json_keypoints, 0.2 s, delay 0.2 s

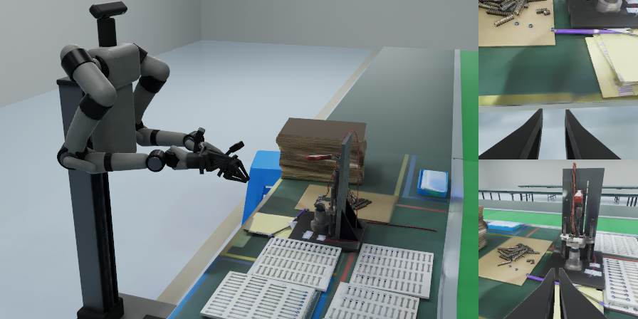R 477 -33 226, 96 26 5, 26 -97 1, 4. L 477 145 90, 86 -7 -50, -8 -100 0, 19. Base. Camera 1097 -1674 868, -31 89 -34, 94 33 0
{"right": {"points": [361.1, -64.4, 220.8, 473.7, -21.6, 226.4, 479.9, -44.6, 226.5]}, "left": {"points": [373.7, 153.2, 149.7, 475.7, 125.7, 89.5, 478.8, 164.9, 89.6]}, "base": [0.0, 0.0, 0.000]}

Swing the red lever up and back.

{"right": {"points": [361.1, -64.4, 220.8, 473.6, -21.2, 226.3, 480.1, -45.1, 226.5]}, "left": {"points": [373.8, 153.1, 149.8, 475.7, 125.5, 89.5, 478.8, 165.1, 89.6]}, "base": [19.7, -1.5, 0.000]}
